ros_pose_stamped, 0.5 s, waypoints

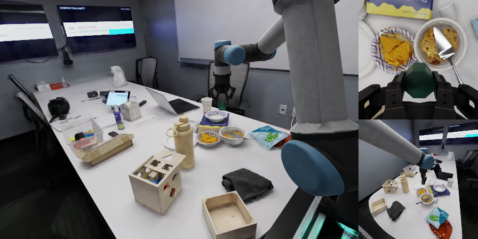R 582 -199 250, 0 0 -100, -79 -61 0, 35. Camera 28 535 589, 71 -56 -42, -65 -76 -9
pose: {position: {x: 0.5819, y: -0.1991, z: 0.2500}, orientation: {x: -0.898, y: 0.440, z: 0.002, w: 0.001}}
gripper: {position: 0.0349}

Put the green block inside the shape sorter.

pose: {position: {x: 0.4806, y: -0.0035, z: 0.3504}, orientation: {x: -0.866, y: 0.500, z: 0.003, w: 0.001}}
gripper: {position: 0.0226}
